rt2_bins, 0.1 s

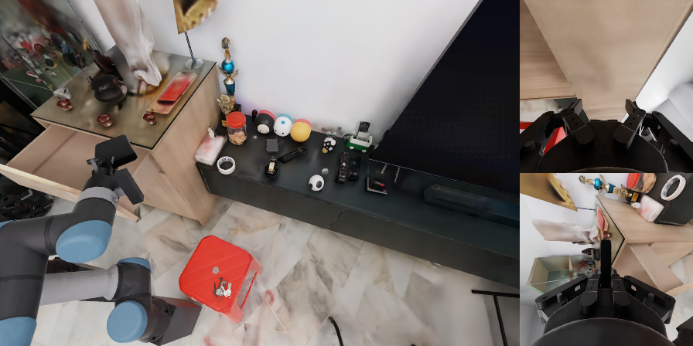R 372 -145 602, 71 60 -36, -28 -23 -93, 14. L 255 266 346, 82 -57 7, -9 0 100, 85. Camera 174 -657 1122, 50 17 -85, 32 -95 0

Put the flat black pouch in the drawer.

0 131 135 123 125 134 140 255 128 128 128 128 128 128 0
